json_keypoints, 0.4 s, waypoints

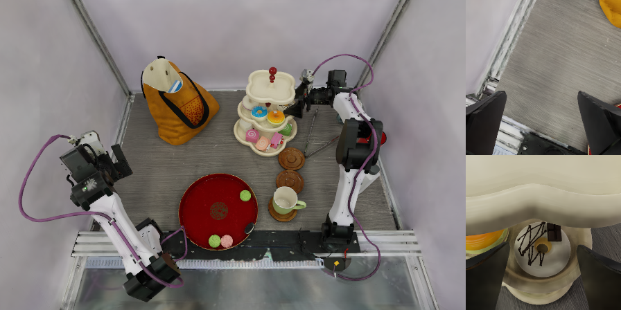R 513 -195 170, 28 93 -25, 96 -29 -1, 78. L 178 418 248, 69 33 -65, 43 -90 -1, 86. Camera -185 -6 963, 50 4 -86, 1 -100 -4
{"right": {"points": [479.1, -306.0, 199.9, 465.8, -180.5, 169.9, 559.9, -209.3, 169.1]}, "left": {"points": [95.5, 378.3, 325.2, 200.7, 369.9, 247.4, 155.7, 465.5, 248.0]}}

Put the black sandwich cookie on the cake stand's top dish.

{"right": {"points": [453.6, -363.5, 265.4, 441.9, -238.8, 231.7, 536.1, -268.3, 234.3]}, "left": {"points": [95.5, 378.2, 325.2, 200.8, 369.8, 247.4, 155.6, 465.6, 248.0]}}
